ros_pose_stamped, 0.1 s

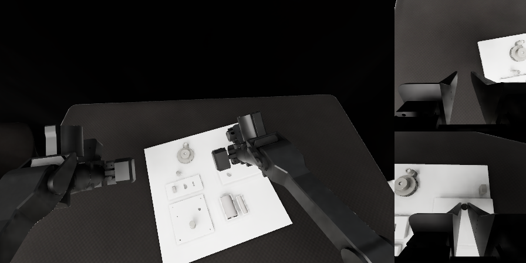R 551 -54 60, 49 18 -85, 33 -94 0, 9. L 447 322 120, 42 7 -91, 16 -99 0, 26. Camera 273 48 605, 55 5 -84, 3 -100 -3
right_pose: {position: {x: 0.5509, y: -0.0543, z: 0.0597}, orientation: {x: -0.948, y: -0.163, z: -0.268, w: 0.047}}
right_gripper: {position: 0.0091}
left_pose: {position: {x: 0.4468, y: 0.3216, z: 0.1198}, orientation: {x: -0.973, y: -0.079, z: -0.217, w: 0.019}}
left_gripper: {position: 0.0264}

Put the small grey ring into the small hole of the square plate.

right_pose: {position: {x: 0.5509, y: -0.0543, z: 0.0637}, orientation: {x: -0.948, y: -0.162, z: -0.268, w: 0.048}}
right_gripper: {position: 0.0000}
left_pose: {position: {x: 0.4467, y: 0.3216, z: 0.1197}, orientation: {x: -0.973, y: -0.079, z: -0.217, w: 0.018}}
left_gripper: {position: 0.0277}
